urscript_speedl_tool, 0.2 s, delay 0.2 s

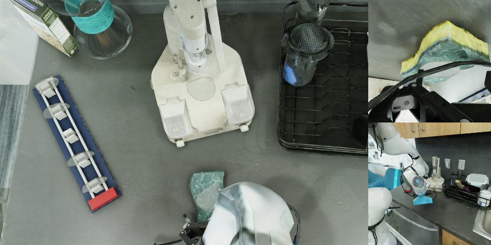R -48 852 107, -42 75 52, -79 -2 -61, 82. Camera 888, -10 95 31, 99 10 0

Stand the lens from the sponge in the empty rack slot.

speedl(in_tool([0.000, -0.002, 0.000, 0.00, 0.00, 0.00]), a=5)
rq_move(20)
